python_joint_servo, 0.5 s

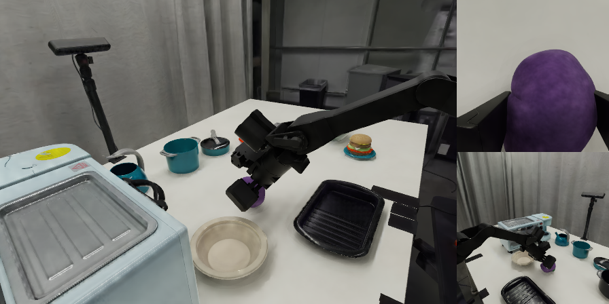R joints 1 140 109 -25 17 4, 596 -35 56, 55 -28 -79, -20 -96 20, 53. Camera 346 425 430, 50 -73 -46, -84 -55 -5
arm.servo_j([0.026, 2.446, 1.906, -0.428, 0.295, 0.075])
arm.gripper.move(0.053)

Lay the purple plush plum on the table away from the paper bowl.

arm.servo_j([0.024, 2.462, 1.891, -0.399, 0.291, 0.068])
arm.gripper.move(0.048)
